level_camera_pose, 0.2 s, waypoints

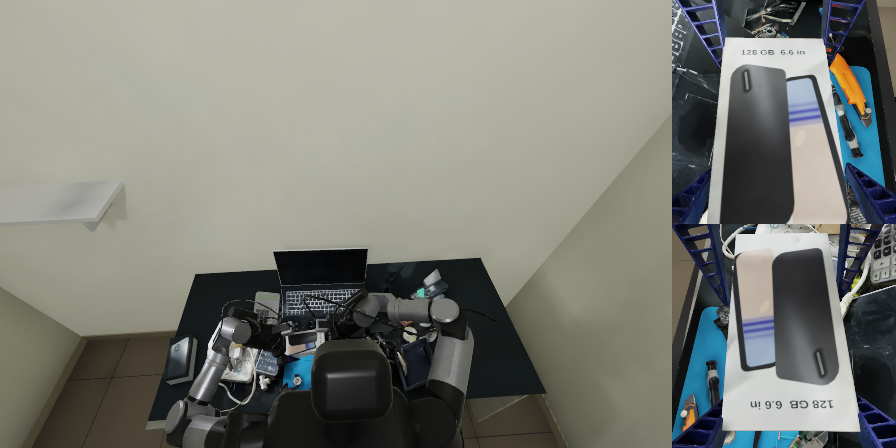R -82 1140 443, -67 73 -10, -14 1 99, 83. L -171 1142 429, 70 71 9, 14 -1 -99, 102. Camera 1313, -1 73 68, 100 2 0
R479785361433573490486501599083 L457786357570571509514499401102

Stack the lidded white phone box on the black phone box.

R480785361433573490486500599071 L457786357570571510514499401070
